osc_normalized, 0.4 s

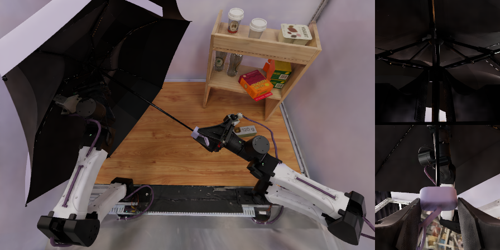R 150 -19 355, 46 86 22, 2 24 -97, 48. L 335 348 451, 83 51 22, -16 -16 97, 18. Camera -114 13 855, 51 2 -86, 2 -100 -1

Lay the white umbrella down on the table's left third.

[0.156, 0.275, 0.053, 0.000, 0.000, 0.000, 0.87, 0.000, 0.003, -0.001, -0.004, -0.004, 0.000, 1.00]
